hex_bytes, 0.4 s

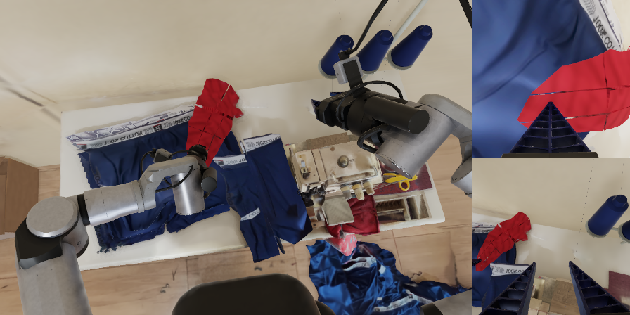R 205 657 327, -30 71 64, 92 4 39, 49. L -124 930 251, -9 88 47, 36 -41 84, 0. Camera 978, 0 96 26, 100 0 0

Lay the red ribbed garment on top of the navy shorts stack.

80080080080080080083D80F8997847EB7FB7F4930
